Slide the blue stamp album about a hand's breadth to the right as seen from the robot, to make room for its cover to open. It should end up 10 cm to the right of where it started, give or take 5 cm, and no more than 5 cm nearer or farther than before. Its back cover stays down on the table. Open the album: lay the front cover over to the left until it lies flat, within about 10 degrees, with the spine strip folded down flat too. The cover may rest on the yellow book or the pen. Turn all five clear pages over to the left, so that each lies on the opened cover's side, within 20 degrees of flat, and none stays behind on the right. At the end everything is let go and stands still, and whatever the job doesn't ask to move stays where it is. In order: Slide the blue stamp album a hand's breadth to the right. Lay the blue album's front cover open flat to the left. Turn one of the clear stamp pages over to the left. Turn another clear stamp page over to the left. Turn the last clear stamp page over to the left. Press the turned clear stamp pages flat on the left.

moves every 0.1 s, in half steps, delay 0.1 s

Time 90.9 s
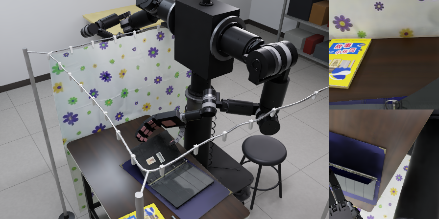C534 R439755768500600502597501475117e434700827 L501795609494599509597504524117e629747612

L505478490499502492500
L503474486499500492500
L503474488499500492500e480494524
L503476488498502494500e480494524
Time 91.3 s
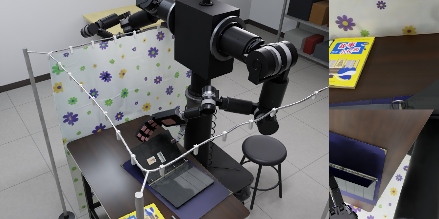C534 R439755768500600502597501475117e434700827 L503791607500600509597498523117e626747612

L503478488500502494500
L505478486499502492500
L503476484499502492500
L503474484500504494500
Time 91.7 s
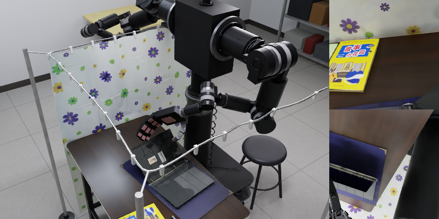C534 R439755768500600502597501475117e434700827 L504787604506600508597492521117e622747614

L503474482498504494500
L503478484498502494500
L503478484498504494500e476510472
L505478482499504492500e475512462
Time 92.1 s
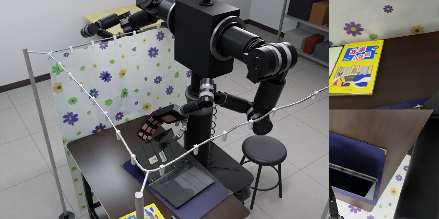C534 R439755768500600502597501475117e434700827 L505782601512599507597487519117e617747612

L504478478498504494500
L504478480498504494500
L506480479497504492500
L504480480498504494500
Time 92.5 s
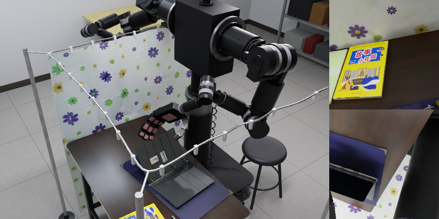C534 R439755768500600502597501475117e434700827 L506777597517598505597482516117e611749606

L505478482500504494500e473506464
L505482486500502494500e475506464
L505484482498502494500
L506484479498504494500
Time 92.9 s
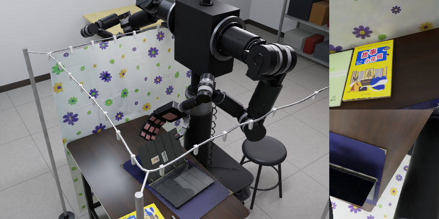C534 R439755768500600502597501475117e434700827 L508774593522597504596477514117e606750600

L506484477498504494500
L508484477498504494500
L508484477498504494500
L508484477497504492500e472498470
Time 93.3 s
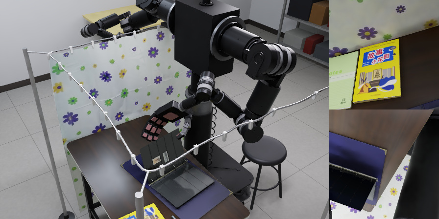C534 R439755768500600502597501475117e434700827 L510770589527596502596473511117e600749596

L508482477497504492500e470496470
L503486482
L505490484500504496500
L510490479498506494500
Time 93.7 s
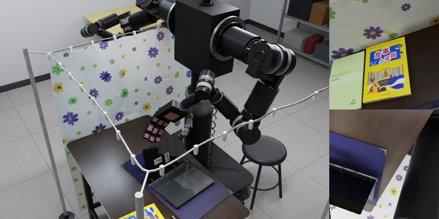C534 R439755768500600502597501475117e434700827 L512768585532595500594468509117e595749591

L508488475498504494500
L508488475497504492500
L510488475498504494500
L510488475498504494500e478492498
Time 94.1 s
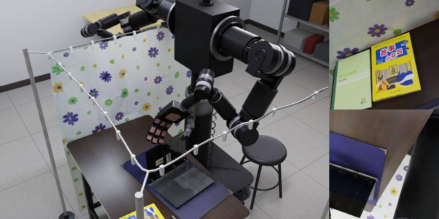C534 R439755768500600502597501475117e434700827 L514766580537593497593463506117e590748588

L508492479498504494500e478492502
L509494481498502494500
L512496479498502494500
L512496477498502494500
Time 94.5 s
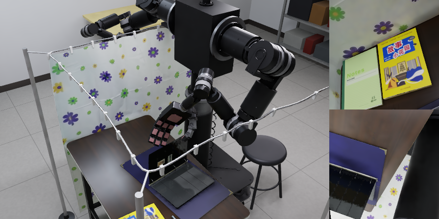C534 R439755768500600502597501475117e434700827 L516764575541591494591459505117e587747586

L514496475498502494500
L514496475498502494500
L512498479e490496501
L513500481e498498506
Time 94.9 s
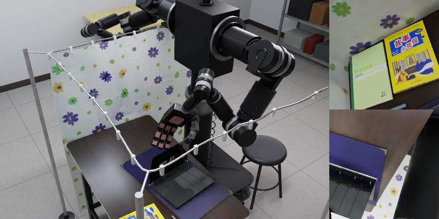C534 R439755768500600502597501475117e434700827 L519763570545589492589455504117e585746583

L517504483
L517506481
L517506483
L515506485
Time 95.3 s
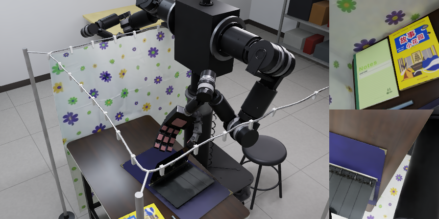C534 R439755768500600502597501475117e434700827 L523764566545589492589455504117e587746583

L513504485
L511504487
L509504487e499500508
L509504489e497498510
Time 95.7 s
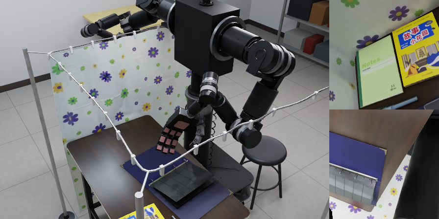C534 R439755768500600502597501475117e434700827 L525765563545589492589455504117e589747582

L506502496
L500488502
L494476506
L490472507
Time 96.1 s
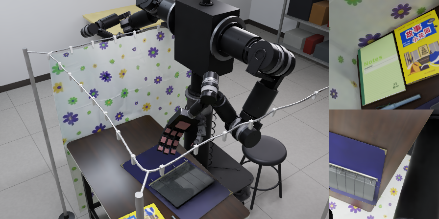C534 R439755768500600502597501475117e434700827 L526764563546589492589455504117e588746583

L492472507
L494482504
L496494500
hold
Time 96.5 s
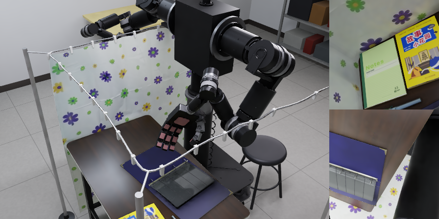C534 R439755768500600502597501475117e434700827 L525760564545589492589455504117e583745584

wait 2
L498502502e498500500
L497508510504498500500e506502506
L494518523512496503500e517506513
L490528531517492507500e530510522
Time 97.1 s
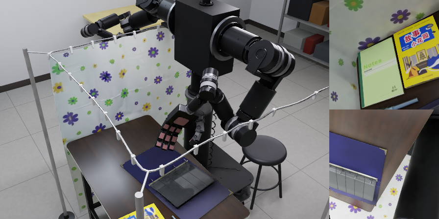C534 R439755768500600502597501475117e434700827 L524761565545589495589455504117e584745585

L491534539521488508500e540512527
L489540547527486508500e549512532
L492544549529482510500e555512536
L494546549531478510500e565510541
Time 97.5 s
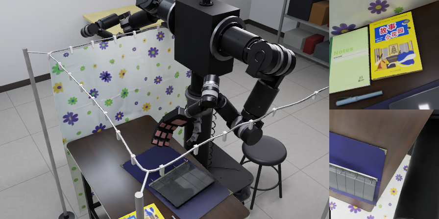C534 R439755768500600502597501475117e434700827 L521768574538592514592461506117e593747591

L498548548533474510500e570506545
L499550542535470509500e574502551
L507552536535464507500e578498552
L514552525533460508500e584492554
